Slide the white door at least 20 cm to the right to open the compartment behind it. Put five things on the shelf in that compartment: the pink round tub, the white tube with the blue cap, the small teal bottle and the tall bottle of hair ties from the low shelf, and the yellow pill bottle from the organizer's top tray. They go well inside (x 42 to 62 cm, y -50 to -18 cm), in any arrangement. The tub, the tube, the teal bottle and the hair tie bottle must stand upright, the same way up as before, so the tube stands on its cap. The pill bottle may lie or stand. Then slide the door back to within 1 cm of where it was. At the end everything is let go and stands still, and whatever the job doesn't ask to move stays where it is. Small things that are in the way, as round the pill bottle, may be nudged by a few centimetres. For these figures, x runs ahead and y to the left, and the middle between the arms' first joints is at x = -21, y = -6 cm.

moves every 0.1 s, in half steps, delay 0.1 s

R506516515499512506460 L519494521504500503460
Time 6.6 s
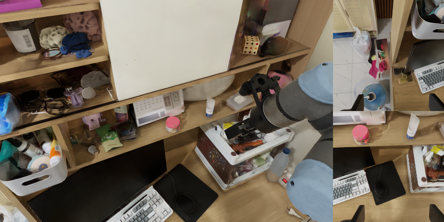C541 R552628365480587544591500541088 L388629287482588544591499541088

R514532532498524514460 L541490542510500503460
R524558558497544526460 L573480574517500508460
R532580579495558536490 L601474602525498511490
R540598594494570544468 L623466624528498514460
R544608605491578549482 L637462638532498514460
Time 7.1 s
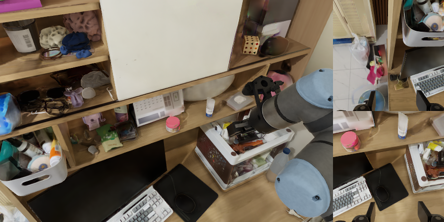C541 R554634371479586547596509527055 L395627295479585549591499541053

R548614609491580553500 L646460645534498515460
R551618612491582555500 L651458650536500515460
R551620614490582557500 L653458652536500515466
R553620614490582559500 L655458652538500515480
R553620614490582559500 L657458652538498515492
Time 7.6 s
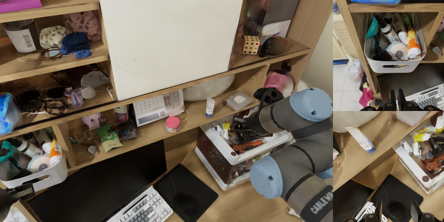C541 R560650387476582552592536486044 L416621316472573562591500541007

R553620614490582561500 L657458652538498515493
R551620614490580561500 L657458652536498515500
R551620614487580563500 L657454652536498515500
R551620614487578565500 L654456648536498515500
R551620616487576565500 L650458643534498515500
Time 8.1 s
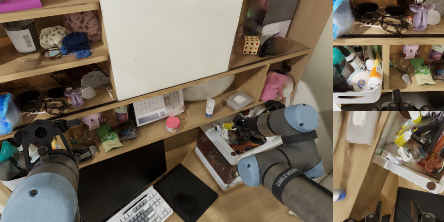C541 R568668405475577558563559449044 L438615339466558574591500542000

R551620616487576567500 L629464622531498512500
R551620616487574567500 L611472604525498511500
R550618620485574569500 L577480571517500508500
R552620622484574571500 L548488545511500506500
R552616626483570568500 L527494524506500503500
